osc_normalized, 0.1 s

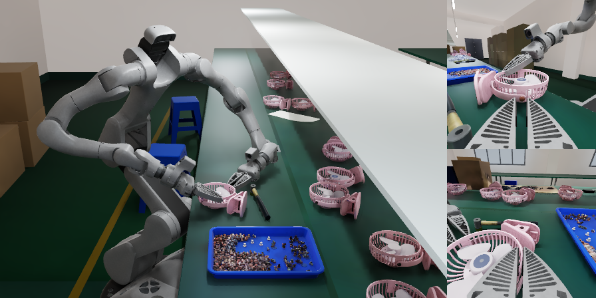R 340 -67 70, 70 53 -48, 61 -79 2, 8. L 294 96 43, -3 -98 -18, -100 3 0, 19. Base. Camera 1232 -1355 847, -53 78 -34, 83 56 0

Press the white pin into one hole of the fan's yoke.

[0.000, 0.000, 0.000, 0.000, 0.000, 0.000, 1.00, 0.000, -0.002, 0.003, 0.000, 0.000, 0.000, 0.65, 0.000, 0.000, 0.000]
